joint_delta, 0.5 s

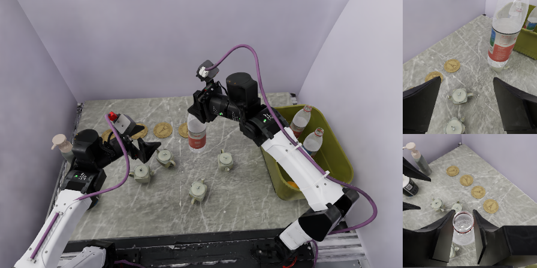R joints 33 90 104 -31 -16 -3, 358 -13 410, 61 74 -29, 77 -64 -1, 28. L joints -13 61 53 0 35 5, 320 136 322, 66 -74 -11, -75 -66 0, 85. Camera -124 -5 955, 57 -4 -82, -6 -100 0

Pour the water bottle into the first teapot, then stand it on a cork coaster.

R516558553534457489494 L470527493564526483500
